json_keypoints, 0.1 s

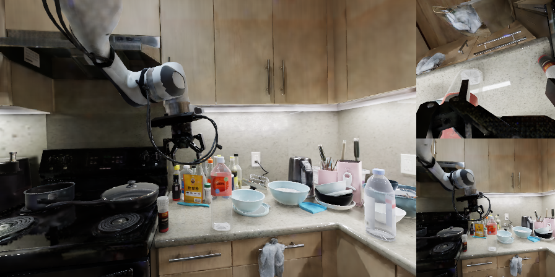R 523 1 296, 8 -10 -99, -17 98 -11, 89. Camera 2 -290 396, 93 37 -1, 37 -93 -3
{"arm": {"points": [513.1, 12.7, 414.9, 531.5, -51.9, 301.7, 513.6, 54.6, 290.0]}}

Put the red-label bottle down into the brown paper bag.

{"arm": {"points": [577.3, -15.0, 449.6, 594.8, -73.2, 332.7, 568.8, 32.1, 326.9]}}
